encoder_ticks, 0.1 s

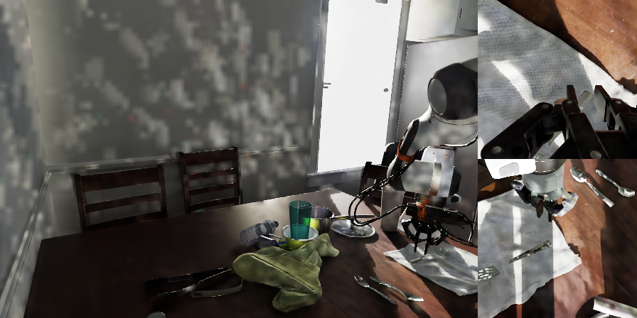R joints -38 35 -25 -114 27 145 3, 548 276 75, 2 2 -100, -10 99 2, 26. Camera -574 190 586, 78 59 -22, 60 -80 2
1615,2447,1760,753,2359,3698,2087,26

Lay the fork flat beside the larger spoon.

1600,2528,1729,872,2377,3620,2238,26
